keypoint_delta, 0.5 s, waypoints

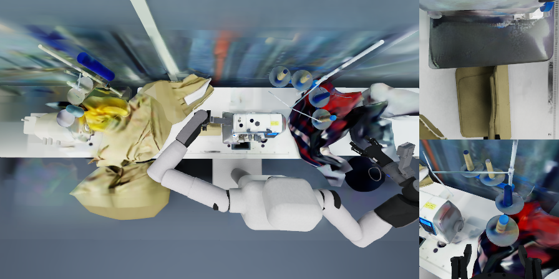R 705 825 54, -31 58 75, 93 3 37, 70. L -28 1122 177, 1 100 0, -4 0 -100, 10. Camera 1265, 0 100 8, 100 0 0

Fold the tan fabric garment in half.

L501534548498500509498500489
